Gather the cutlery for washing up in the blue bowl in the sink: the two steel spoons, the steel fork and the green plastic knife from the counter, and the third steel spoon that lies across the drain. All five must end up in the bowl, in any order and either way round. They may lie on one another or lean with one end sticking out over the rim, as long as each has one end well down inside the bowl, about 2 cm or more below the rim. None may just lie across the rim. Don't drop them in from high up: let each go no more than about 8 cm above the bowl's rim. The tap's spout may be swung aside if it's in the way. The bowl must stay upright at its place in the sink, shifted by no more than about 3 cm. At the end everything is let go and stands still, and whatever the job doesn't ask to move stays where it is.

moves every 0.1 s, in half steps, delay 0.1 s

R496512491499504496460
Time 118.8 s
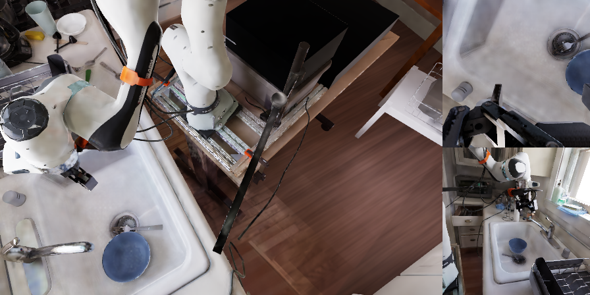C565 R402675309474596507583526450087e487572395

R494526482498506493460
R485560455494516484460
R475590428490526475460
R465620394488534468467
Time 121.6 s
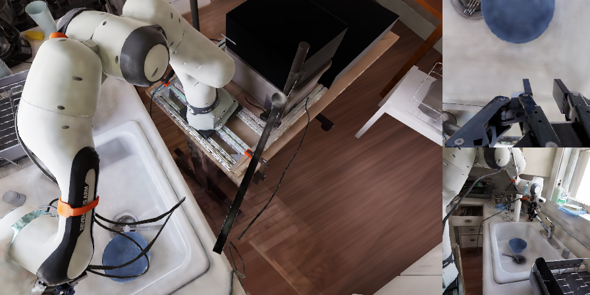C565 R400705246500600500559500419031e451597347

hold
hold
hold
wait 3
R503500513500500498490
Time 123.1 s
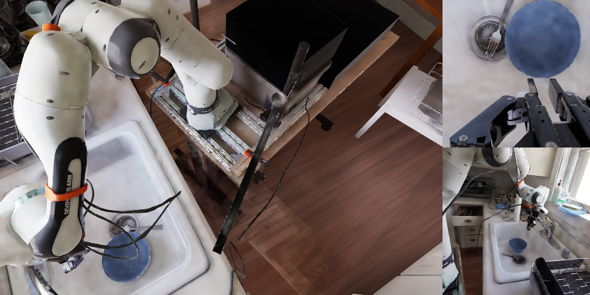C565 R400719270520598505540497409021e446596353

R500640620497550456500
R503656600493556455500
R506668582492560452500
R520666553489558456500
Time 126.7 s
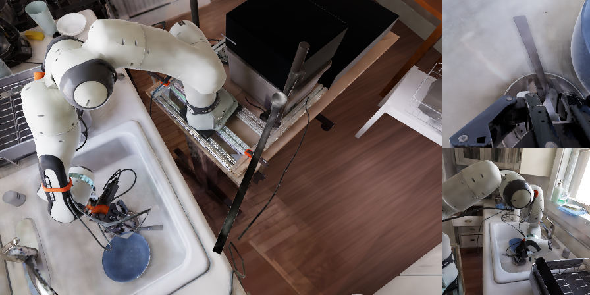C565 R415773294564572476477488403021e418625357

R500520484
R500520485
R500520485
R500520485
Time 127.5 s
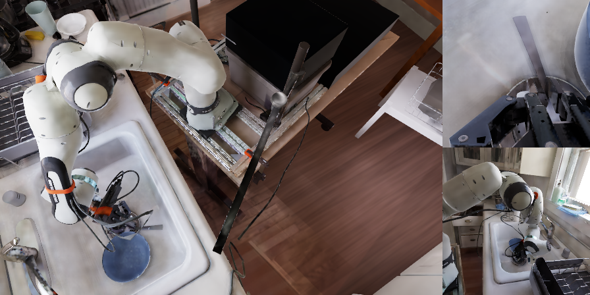C565 R417775293565572475477488404021e417627357

R493518486
R493516488
R493514488
R495514488
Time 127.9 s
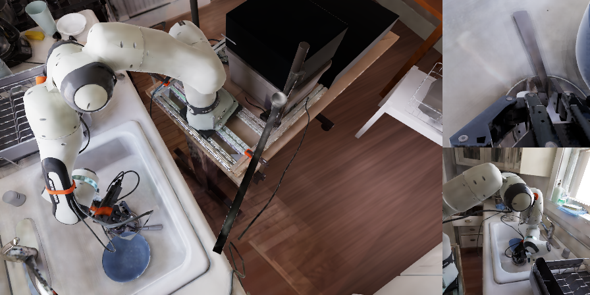C565 R417776293565572475476488404021e417628356

R495514488
R496514491
R498512493
R499510498
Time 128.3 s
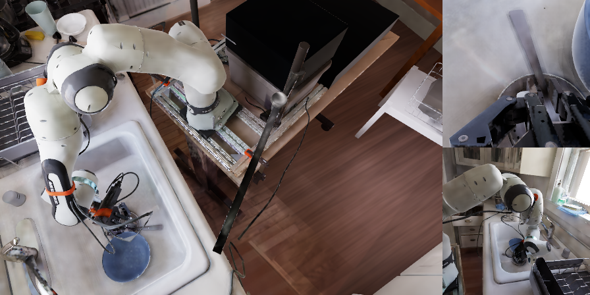C565 R416777291564572475477487404021e417629356

R498504501
R501500504
R502498507
R503498505
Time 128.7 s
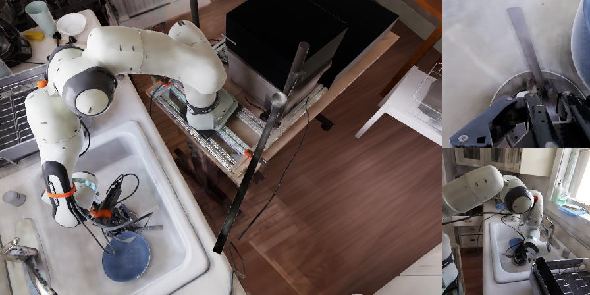C565 R415778291564572475476487404021e417631355

R503496505
R505498505
R505500505
R505502505
R505504505
R505504505500500500480
R505504505500500500480
R505506503500500500484
R503504503498500500492
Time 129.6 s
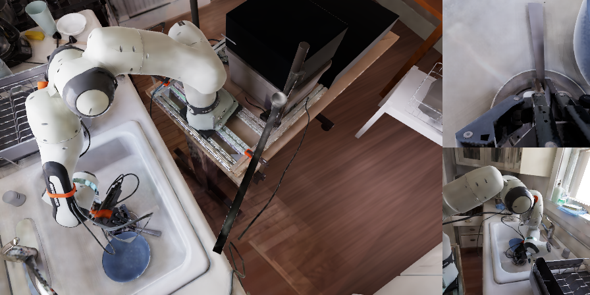C565 R415779291564573475477487404009e417631355

R503504503498500500492
R503504503498500500492
R503504503
R503504503
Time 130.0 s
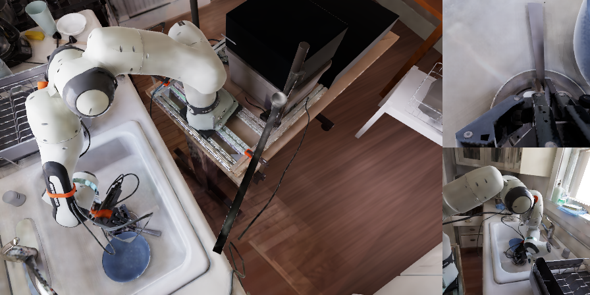C565 R415779291564572475477487404009e417630355

R503504503
R503504503
R503504503
R503504503
R494498509500498500492
R483492516
R463468538503488505492
R441446559504480509492
R437412562503464519492
R440380557501454527492
R465346509498452532492
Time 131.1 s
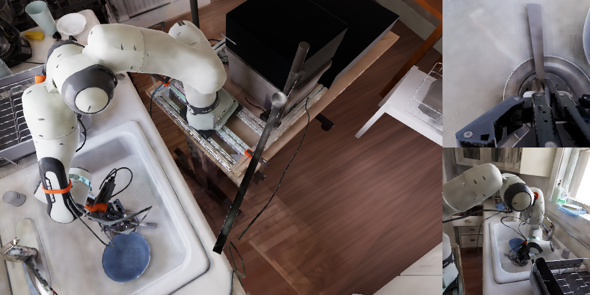C565 R409775297563576481487486402009e418626356

R487322470495454534492
R503322424493462535492
R506330394489468536492
R507378378486474540492
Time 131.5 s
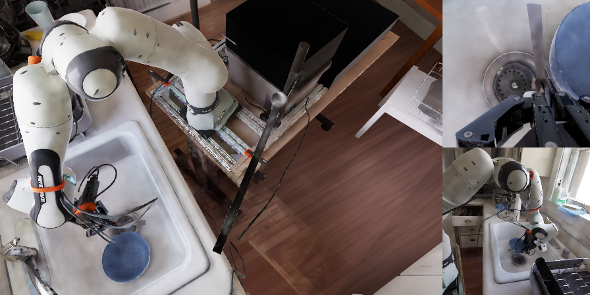C565 R403754288553584488510480402009e426613355

R500424372482480545492
R496490387484486546492
R496538404486490540492
R496560437491494529492
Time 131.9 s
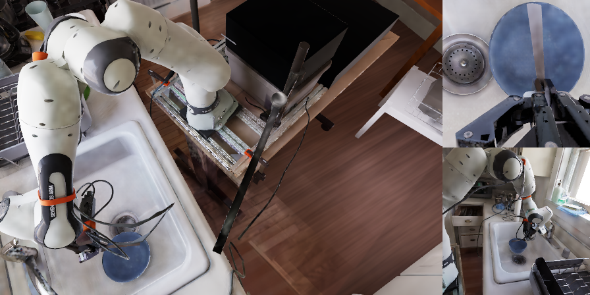C565 R405743268536592484526474407009e435606350

R492570457495498519492
R486558474497500514492
R481542479498502510492
R478520480498502508492
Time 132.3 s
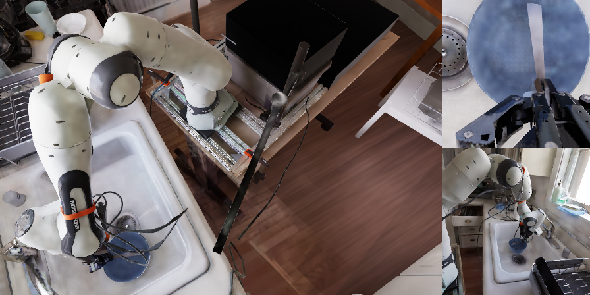C565 R406753262529594483530474408009e436611345

R480504482499502506492
R482494483499502506522
R483490485499500506522
R486490488499500506521
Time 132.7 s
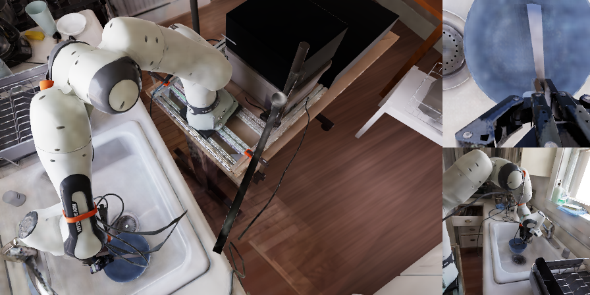C565 R406756261528594482530474408015e435614344

R488492489499500506511
R490494491
R496496493
R499496496
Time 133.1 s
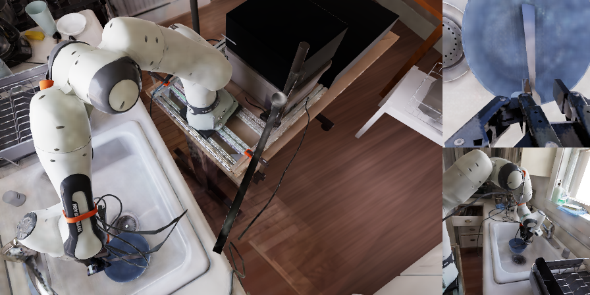C565 R404755260526595482531474409031e435614344

hold
hold
hold
hold
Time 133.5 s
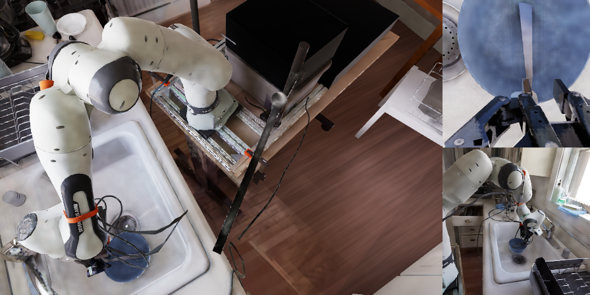C565 R404755259525595482531474409031e435614344

hold
hold
hold
R503502503
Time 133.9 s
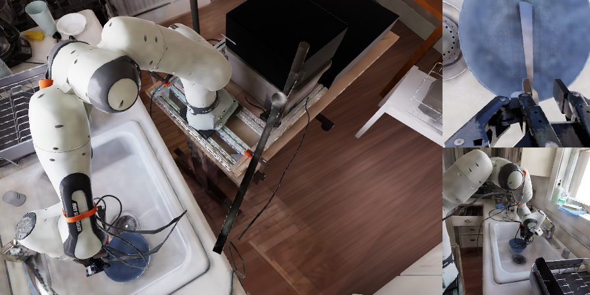C565 R404755260526595481531474408031e434613345

R503502503
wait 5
R502488507
R501476511
R504448532502502500500
R506422555502504500500
R511396602506508500500
R518380639508512500500
R526380674511516499500
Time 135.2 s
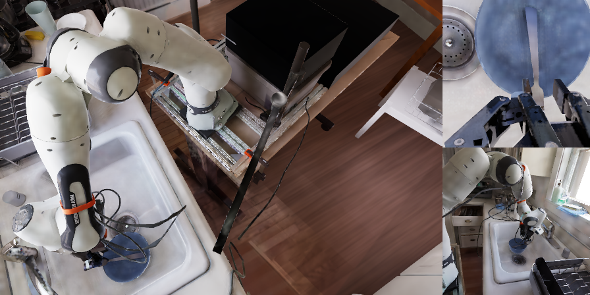C565 R403749266524595482529475408031e436607349

R533386694511520497500
R538398706511522497500
R541406709511522497500
R541412709509522498500
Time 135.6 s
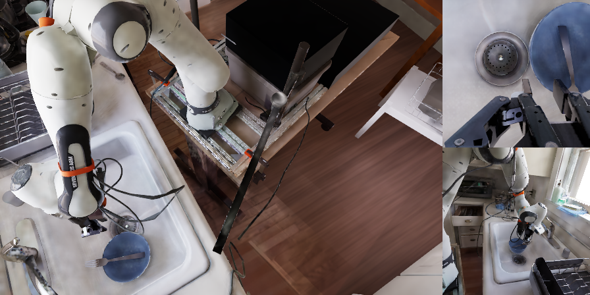C565 R403737287523596484522479405031e443592361

R540414704507522498500
R539416702504522499500
R536416699504522499500
R535420695502522499500
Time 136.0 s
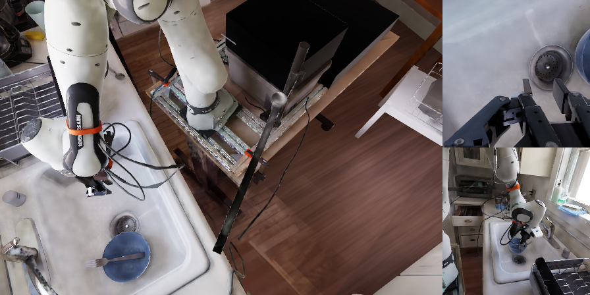C565 R405727320521597488509486401031e457579376

R531422692500524498500
R525428692500524500500
R521432691500524500500
R515440692500526502500
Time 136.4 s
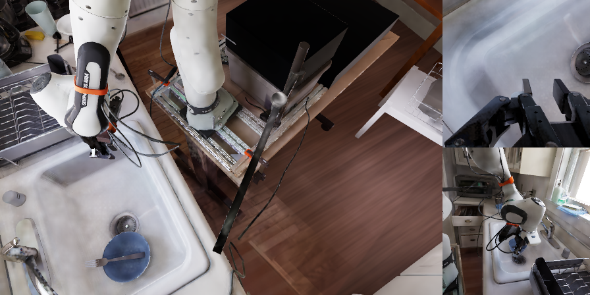C565 R407720350519597488496489401031e472573389

R508444688500526502500
R500452684500528502500
R491458681500528500500
R481468679500530500500
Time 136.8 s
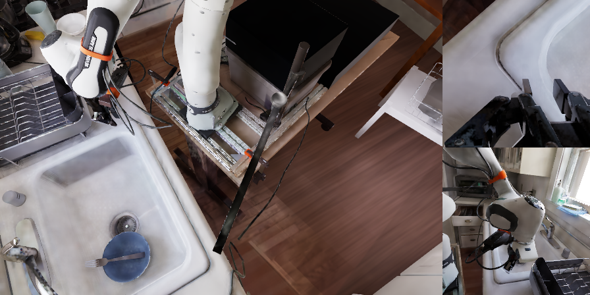C565 R406714380516598488481491402031e484572397

R471474676500530500500
R459480675500532498500
R445484676501532496500
R432494677502534492500
